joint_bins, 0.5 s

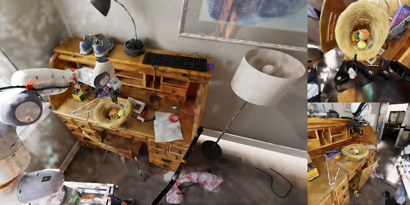R joints 15 22 -36 -105 13 126 58, 614 -200 232, 2 -6 -100, 99 10 1, 73. Camera -104 -503 1028, 66 3 -75, 5 -100 0

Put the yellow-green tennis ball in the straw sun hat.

129 128 127 128 128 128 128 223
